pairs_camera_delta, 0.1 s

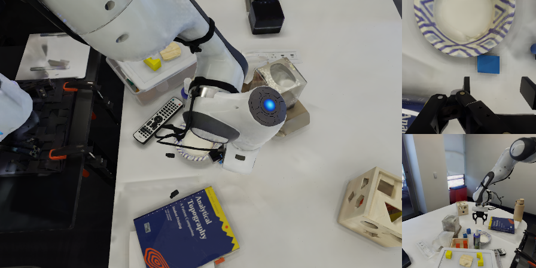R 76 54 744, -10 29 95, 87 -45 23, 64. Camera 783, -1 -44 -90

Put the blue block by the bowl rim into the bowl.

position x=-1 y=+4 z=+14 rotation rx=+1.0 ry=+0.9 rz=+1.2 grip=-1
